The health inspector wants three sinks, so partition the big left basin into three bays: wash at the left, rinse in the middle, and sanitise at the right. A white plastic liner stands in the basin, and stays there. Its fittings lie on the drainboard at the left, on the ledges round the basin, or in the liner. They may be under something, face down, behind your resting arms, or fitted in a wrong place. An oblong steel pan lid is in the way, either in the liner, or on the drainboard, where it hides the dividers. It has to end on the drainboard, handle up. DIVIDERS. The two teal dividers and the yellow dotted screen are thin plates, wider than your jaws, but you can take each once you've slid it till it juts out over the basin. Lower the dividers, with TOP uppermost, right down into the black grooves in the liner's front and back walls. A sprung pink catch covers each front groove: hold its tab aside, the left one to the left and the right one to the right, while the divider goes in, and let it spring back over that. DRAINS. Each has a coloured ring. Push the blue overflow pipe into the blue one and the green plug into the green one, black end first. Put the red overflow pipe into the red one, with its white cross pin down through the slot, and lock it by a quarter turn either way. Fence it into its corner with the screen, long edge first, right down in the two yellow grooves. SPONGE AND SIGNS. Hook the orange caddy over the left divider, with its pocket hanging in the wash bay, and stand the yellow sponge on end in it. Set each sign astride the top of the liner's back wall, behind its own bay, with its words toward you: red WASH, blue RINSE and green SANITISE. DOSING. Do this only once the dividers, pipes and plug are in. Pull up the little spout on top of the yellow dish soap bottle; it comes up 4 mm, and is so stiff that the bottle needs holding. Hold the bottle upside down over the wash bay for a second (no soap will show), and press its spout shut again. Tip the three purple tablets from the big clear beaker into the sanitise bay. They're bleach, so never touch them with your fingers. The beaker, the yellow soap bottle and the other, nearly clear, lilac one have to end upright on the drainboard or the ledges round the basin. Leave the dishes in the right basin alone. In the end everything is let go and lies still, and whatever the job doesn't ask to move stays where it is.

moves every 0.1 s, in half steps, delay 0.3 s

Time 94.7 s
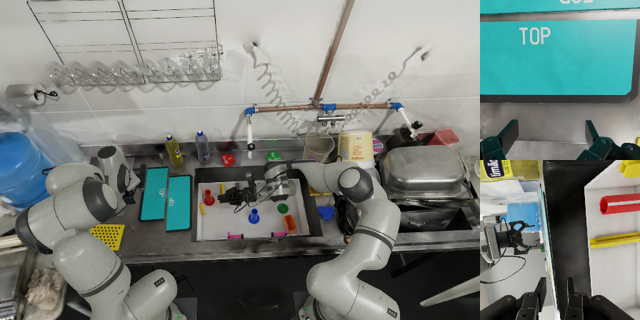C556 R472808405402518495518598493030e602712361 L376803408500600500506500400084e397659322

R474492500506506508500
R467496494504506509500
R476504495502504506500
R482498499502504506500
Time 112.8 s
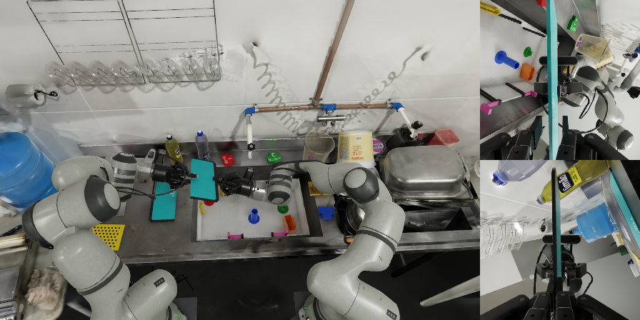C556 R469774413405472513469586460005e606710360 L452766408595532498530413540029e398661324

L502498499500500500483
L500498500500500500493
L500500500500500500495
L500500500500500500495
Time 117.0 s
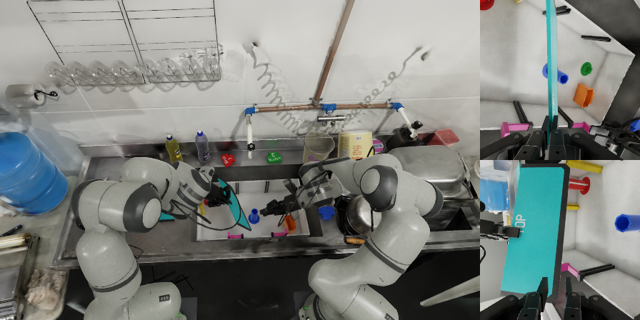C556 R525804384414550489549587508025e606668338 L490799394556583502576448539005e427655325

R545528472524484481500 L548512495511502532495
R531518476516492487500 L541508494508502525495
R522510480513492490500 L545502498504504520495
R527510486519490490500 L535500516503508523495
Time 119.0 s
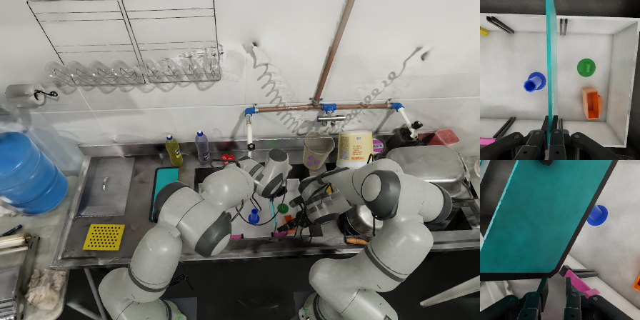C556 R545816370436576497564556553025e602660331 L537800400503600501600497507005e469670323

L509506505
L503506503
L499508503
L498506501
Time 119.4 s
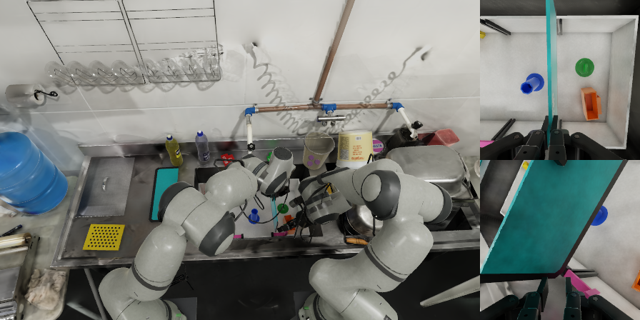C556 R545816370436576497564556553025e602660331 L539801401501600500600499505005e471673324

L499504503
hold
hold
hold
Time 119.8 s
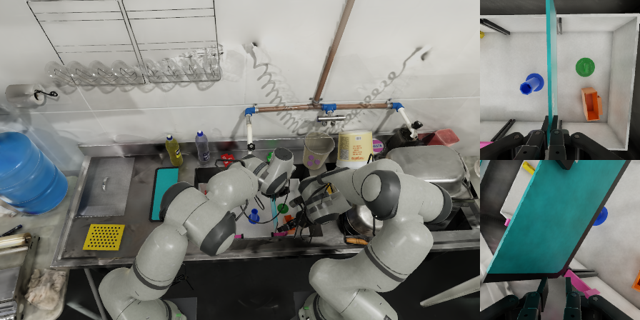C556 R545816370436576497564556553025e602660331 L539802401500600500600500505005e472674325

R502514499500500500474
R502528499500500500474 L501502502503502501495
R503538501500502500477
R502538504500502500487 L502502499504500500495
R510520502 L500502500
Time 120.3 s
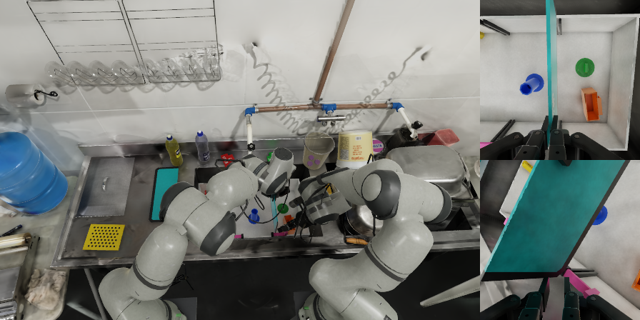C556 R545818370436577497564556553017e603661332 L539802401500600500600500504005e472674325

R517506504
R526496504 L498500501504500500495
R532496504 L498502501
R529496503 L501504497
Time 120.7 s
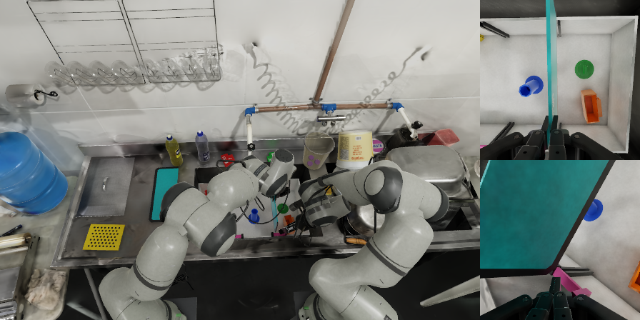C556 R547824370435576497564556553000e608667336 L539803401500600502600500504005e472674324

R522498501 L502504499504500500495
R513500501 L502514504
R513502501 L500526500
R513502501 L500532500
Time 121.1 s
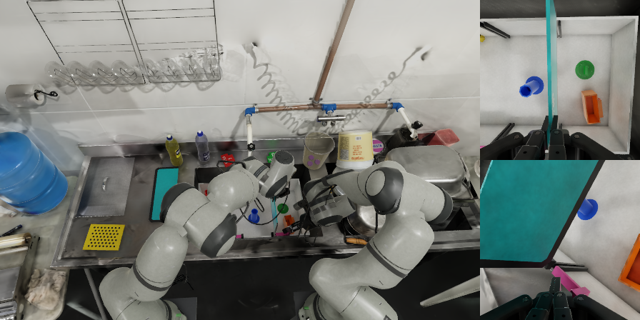C556 R550823370435576497564556553000e608666335 L539803401500600504600500504005e472674324

R513502501 L502526504
R512502502 L503522503
R512502502 L503522503
R512502502 L502516495
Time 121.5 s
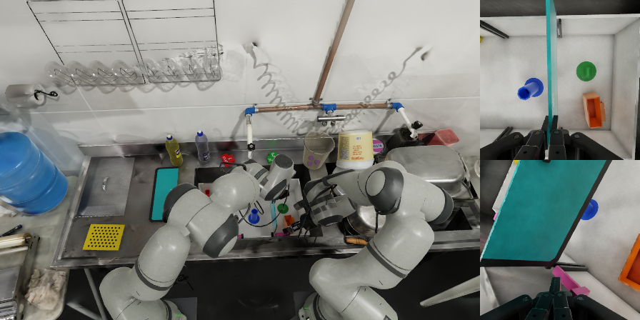C556 R550823370435576497563557553000e608666334 L539808401500600505600500504005e474676324

R512502502 L503508488
R512502502 L502502490
R512502502 L503502497
R512502502 L500506500497500499495
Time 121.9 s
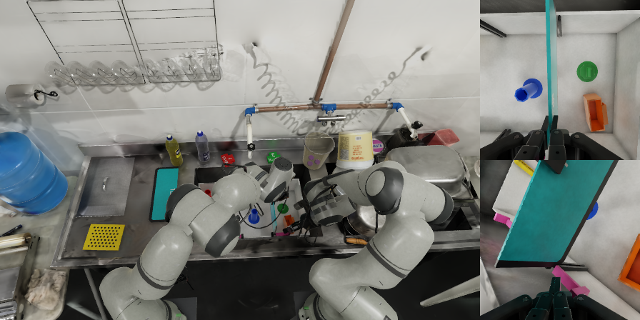C556 R551823370435576497563557553000e608666334 L539811400500600505600500504005e475678325

R512502502 L501510502
R512502502 L502514506496500500495
R512504502 L503514507494500501495
R512504502 L503510507
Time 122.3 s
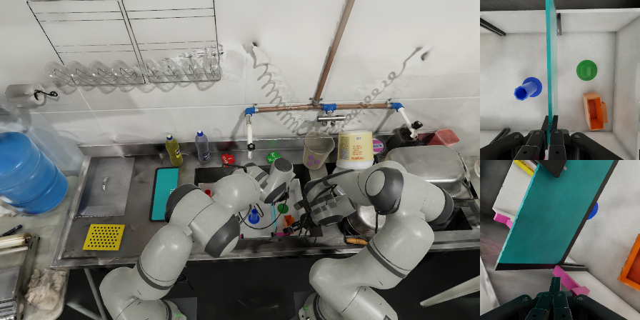C556 R551823370435576497563557553000e608665334 L539811400500600505600500504005e475678325

R512504502 L501508508
R512504502 L502506504
R512504502 L502504504
R512504502
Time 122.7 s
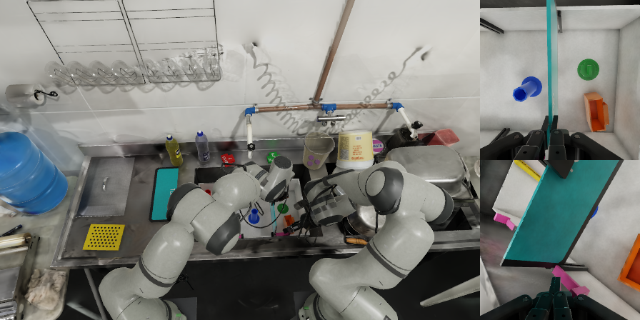C556 R551823370435576497563557553000e608665334 L539814401499600501600500504005e475680327

R512504502
R512504502
R512504502
R512504502
R512504502
R512504502
R512504502
R512504502
R512504502
R512504502
R512504502 L500522500
R512504502 L500544500
R512504502 L500558500
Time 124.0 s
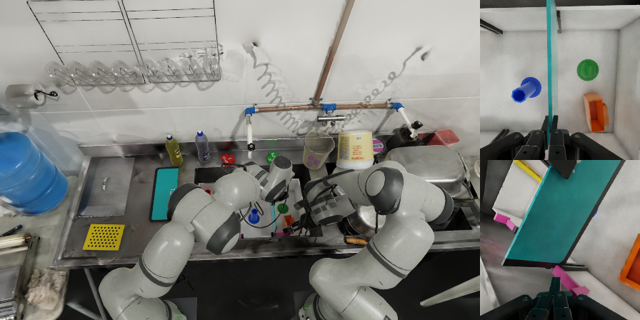C556 R551823370435576497563557553000e608665334 L539814401500600502600500504005e475681328

R512504502 L501552497
R512504502 L501544497
R512504502 L499544498
R512504502 L500530500
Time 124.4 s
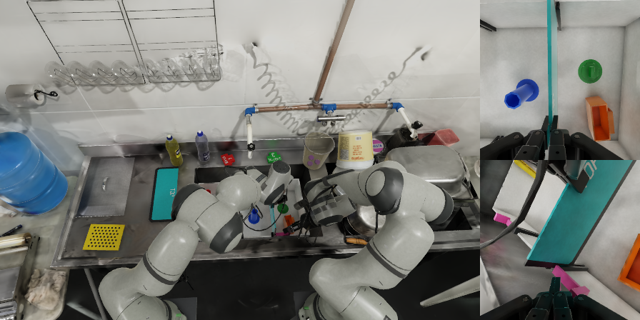C556 R551823370435576497563557553000e608665334 L539823402500600502600500504005e477686330

R512504502 L500522500
R512504502 L500518500
R512504502 L500526500
R512504502 L500524500
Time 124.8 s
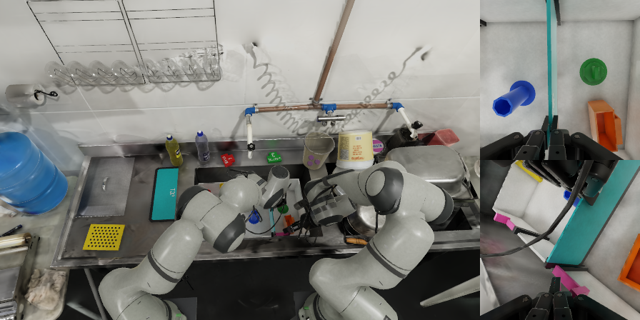C556 R551823370435576497563557553000e608665334 L539831401500600502600500504005e478692332

R512504502 L500510500
R512504502 L500506500
R512504502 L500510500
R512504502 L500512500
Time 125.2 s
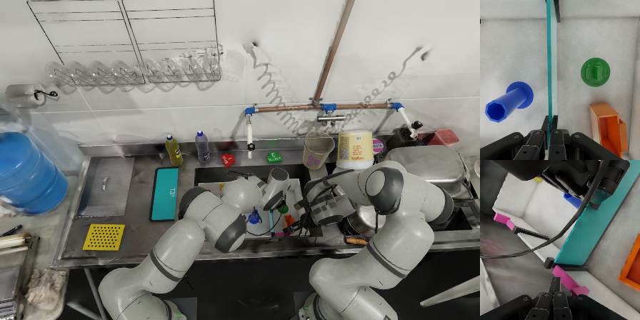C556 R551823370435576497563557553000e608665334 L539836401500600502600500504005e479695333

R512504502 L500512500
R512504502 L500510500
R512504502 L500508500
R512504502 L500508500
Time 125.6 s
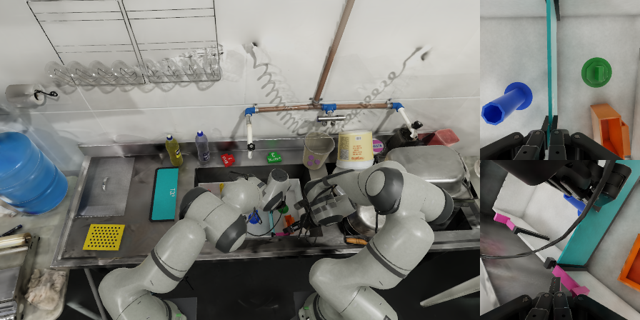C556 R551823370435576497563557553000e608665334 L539838401500600502600500504005e479696333

R512504502 L500508500
R512504502 L500508500
R512504502 L500508500
R512504502 L500508500
R512504502 L500508500
R512504502 L500508500
R512504502 L500508500
R512504502 L500508500
R512504502 L500508500
R512504502 L500508500
R512504502 L500508500
R503502501 L500504500500500500514
R494502501 L500502500500500500514
R485502500 L499502498500500500514
R478502500 L498500490496500502505
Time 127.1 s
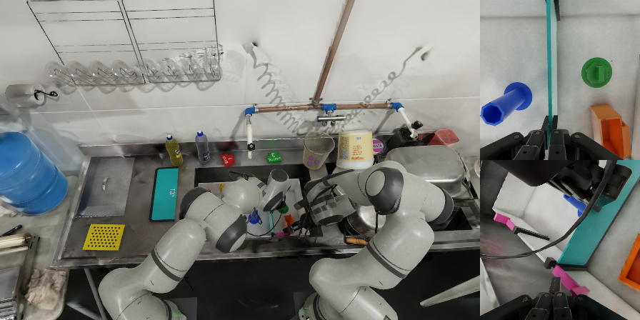C556 R551823370435576497563557553000e608665334 L539838401500600502600500504005e479697333

R478498500 L500500489
R482494499 L498500490
R488496498 L498500490
R493490499 L501500491
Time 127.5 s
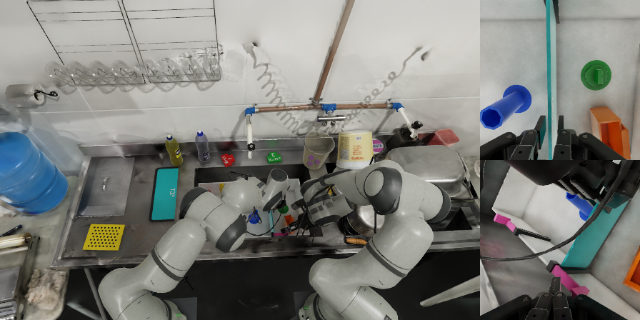C556 R548823370436577497564556553000e607666335 L539838403501600502600499504020e479697334

R496484500 L498498496
R496480500
R495480498
R495484498
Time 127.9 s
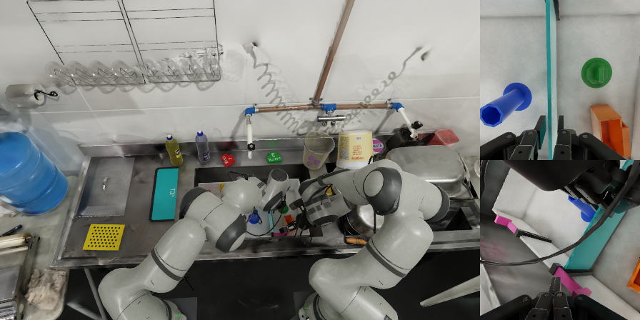C556 R546822370436577497564555553000e606665335 L539839402500600501600500504020e479697334

R495486498
R497490497
R496494500
R496496500
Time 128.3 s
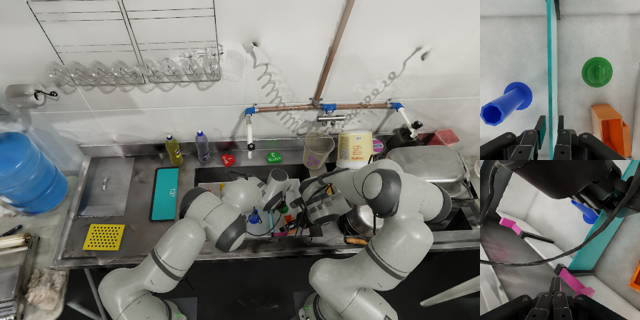C556 R546819370436577497564555553000e604662332 L539838401500600501600500504020e479697334

R496498500
R496498500
R496498500
hold
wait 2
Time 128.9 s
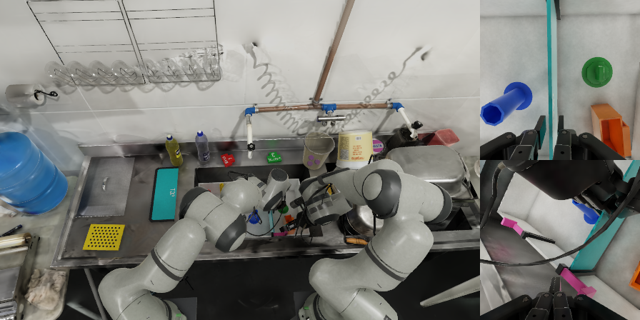C556 R546818370436577497564556553000e603661332 L539838401500600501600500504020e479697334

hold
R503462503499500503530 L499462498500502500540
R507424506498500505530 L497424497500502500540
R510438502499500503527 L476414490500510500540
R504482494497500499518 L459436485500516500540
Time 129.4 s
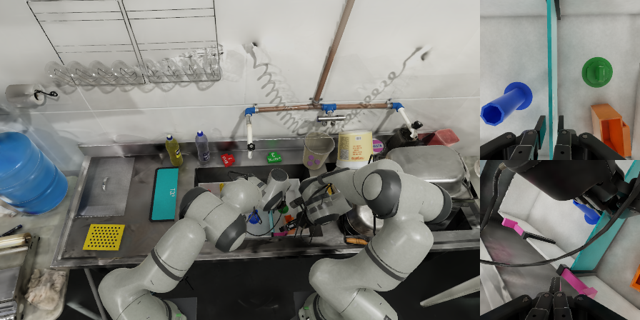C556 R546817370435576497564556552001e603660331 L539838401500600501600500504021e479695333

R495514493498500501509 L452460484500518500540
R501508502 L454456485499520498534
R502498504 L452450484497520499524
L447454483497520499516
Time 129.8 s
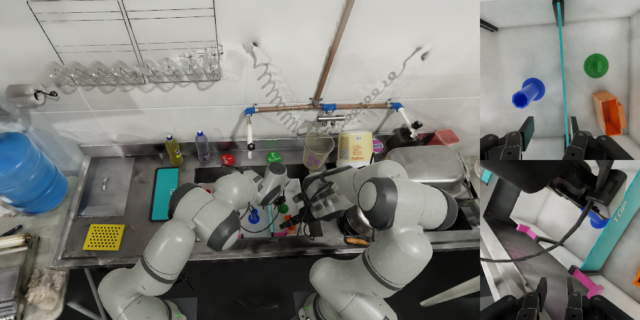C556 R547808371434575496563558552029e597653323 L534822400500600501600500496054e474682330

L467476490500512500506
L467480490499512498500
L456478488499520498500
L434466489498522496500
